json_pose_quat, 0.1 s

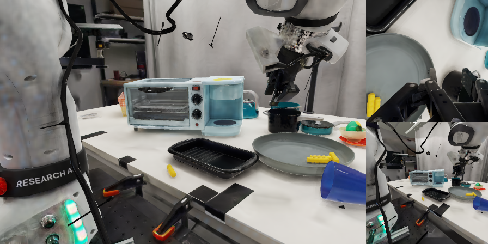R 529 -116 175, 36 48 -80, 52 61 60, 40. Camera -76 -405 286, 66 70 -26, 72 -69 -4
{"arm": {"position": [0.529, -0.116, 0.175], "rotation": [0.095, 0.322, 0.892, 0.303], "gripper": 0.040}}

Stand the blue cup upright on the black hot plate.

{"arm": {"position": [0.502, -0.166, 0.167], "rotation": [0.079, 0.375, 0.895, 0.229], "gripper": 0.050}}
